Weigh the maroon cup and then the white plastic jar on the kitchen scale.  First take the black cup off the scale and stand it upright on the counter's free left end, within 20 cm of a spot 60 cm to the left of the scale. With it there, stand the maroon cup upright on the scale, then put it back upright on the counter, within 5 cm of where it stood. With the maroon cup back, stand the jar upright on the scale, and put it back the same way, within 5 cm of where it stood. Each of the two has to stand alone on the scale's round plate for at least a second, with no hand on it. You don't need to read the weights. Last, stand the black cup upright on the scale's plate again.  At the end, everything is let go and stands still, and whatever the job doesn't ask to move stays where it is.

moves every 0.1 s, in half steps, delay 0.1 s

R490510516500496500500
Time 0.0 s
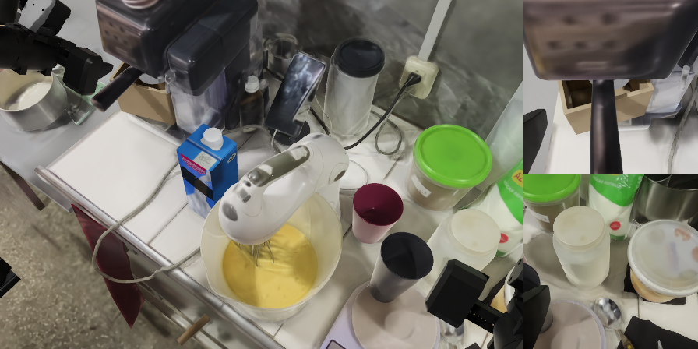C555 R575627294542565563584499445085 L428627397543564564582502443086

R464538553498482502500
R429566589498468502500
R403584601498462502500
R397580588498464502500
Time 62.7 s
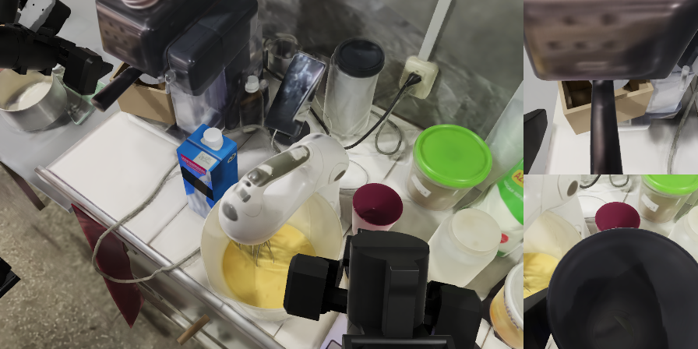C555 R534624302521567571597494476074 L428627397543564564582502443086

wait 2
R505508505
R521528515500504502490
R539558526501506504490
R556580531501508504490
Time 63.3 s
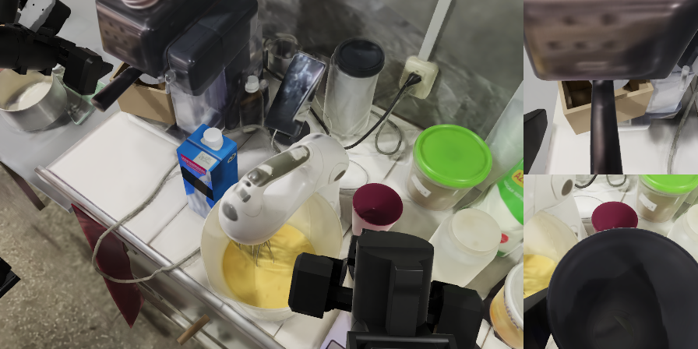C555 R536628303522567571597495475074 L428627397543564564582502443086

R569596527499508504490
R574598516501508504490
R565590503503508504490
R554572497503506504490
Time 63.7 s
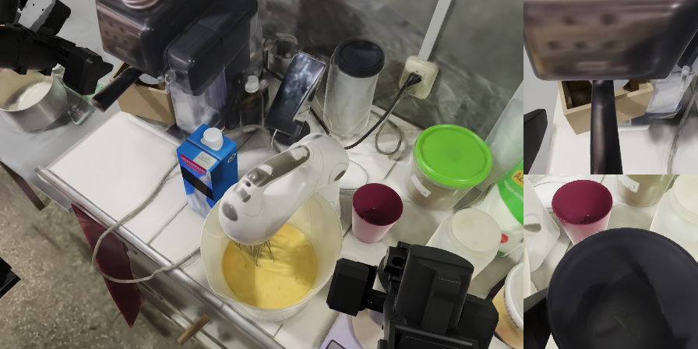C555 R550646307524567570595498469074 L428627397543564564582502443086

R534546495
R512518498
hold
hold
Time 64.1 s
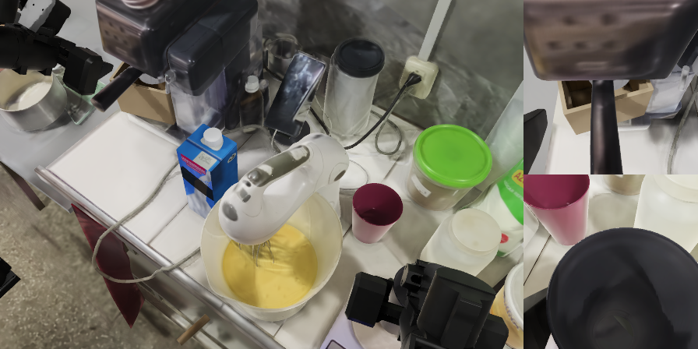C555 R556654306524567570595500467074 L428627397543564564582502443086

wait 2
R501512504
R503522506
R503524504
R502516502
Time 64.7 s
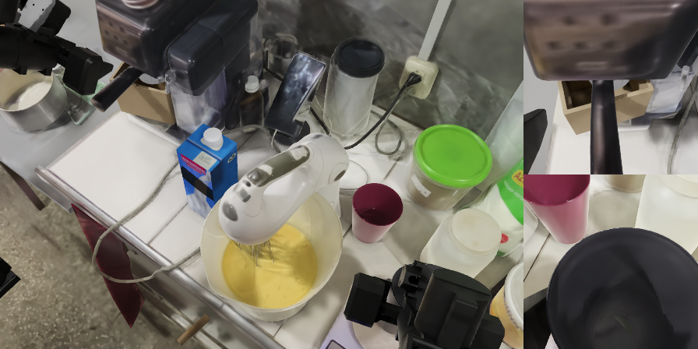C555 R556657307524567570595500467074 L428627397543564564582502443086

R500512502
R500508500500502500514
R500504498500502500512
R500504498498500500511
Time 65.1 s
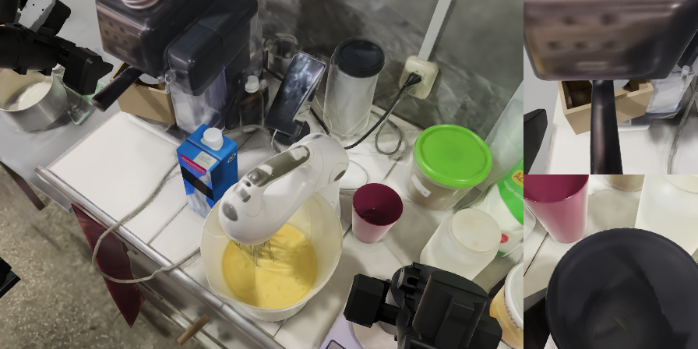C555 R556658307525567570594500467081 L428627397543564564582502443086

hold
hold
hold
hold
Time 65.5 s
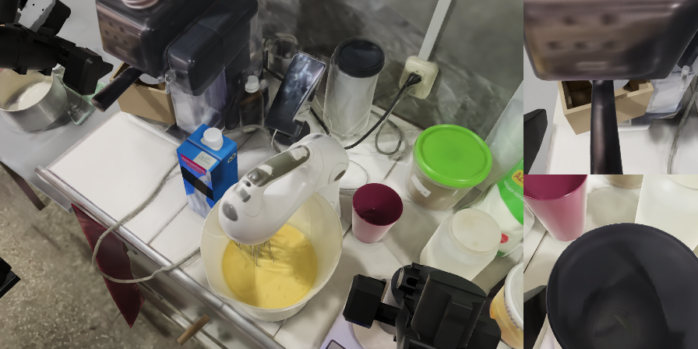C555 R556659307525567570594500467086 L428627397543564564582502443086

hold
R499490494
R496480488
R496472487
R496472487
R496474487
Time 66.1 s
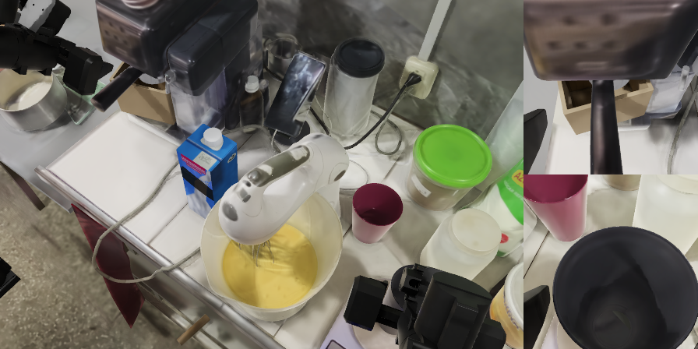C555 R555655305525567570594500467086 L428627397543564564582502443086

R496474487
R495474485
R495472485
R494472487
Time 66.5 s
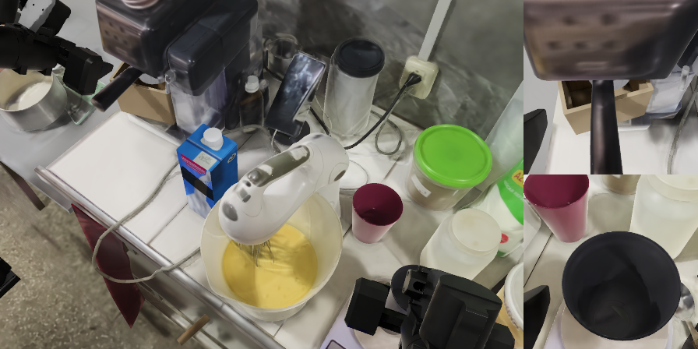C555 R555650302525567570594500467086 L428627397543564564582502443086

R496474487
R496474487
R493474485
R493474485
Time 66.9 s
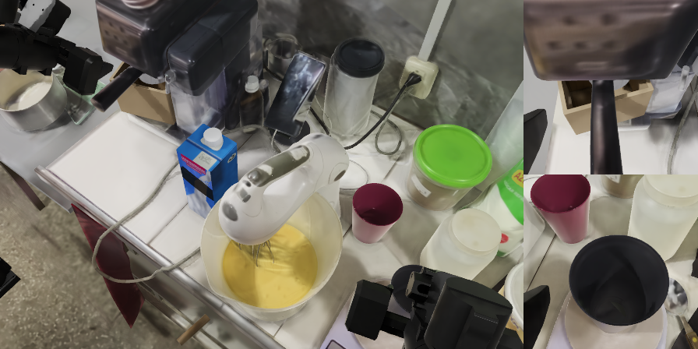C555 R554645300525567570594500467086 L428627397543564564582502443086

R491474485
R491474485
R492474487
R493476485
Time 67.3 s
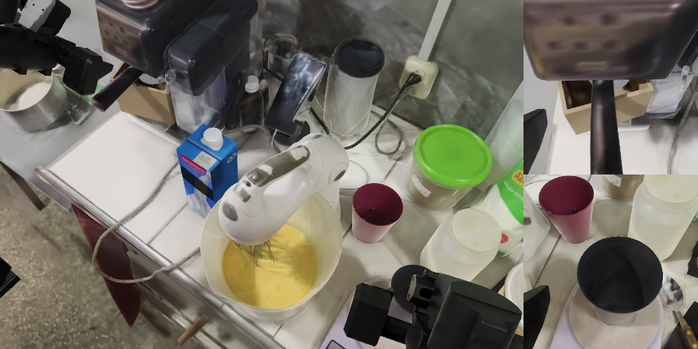C555 R552640297525567570594500467086 L428627397543564564582502443086

R494476487
R497484492
R500494498
hold
